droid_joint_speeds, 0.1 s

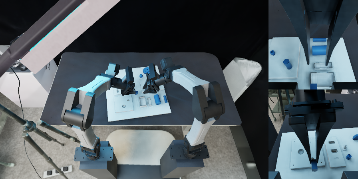R joints 16 101 70 -37 -57 -63, 322 -30 121, -3 87 -50, 100 3 0, 29. L joints -17 96 61 -23 50 51, 323 36 103, 10 -83 -54, -99 -11 -2, 9. Camera -194 41 917, 55 -1 -84, -2 -100 0

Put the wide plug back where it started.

[0.00, 0.00, 0.00, 0.00, 0.00, 0.00, 0.60, 0.01, 0.09, 0.13, -0.35, 0.08, 0.21, 1.00]
